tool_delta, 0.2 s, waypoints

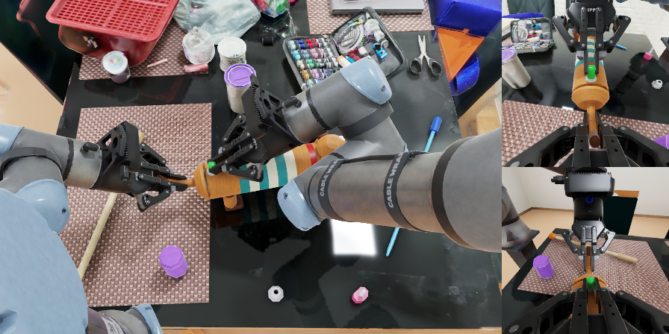R -80 727 399, -81 57 -15, -18 0 98, 14. L -152 770 385, 73 67 14, 18 0 -98, 15. Camera 854, -2 88 48, 100 2 0

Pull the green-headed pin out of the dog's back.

R512500492500500500486 L500500500500500500485
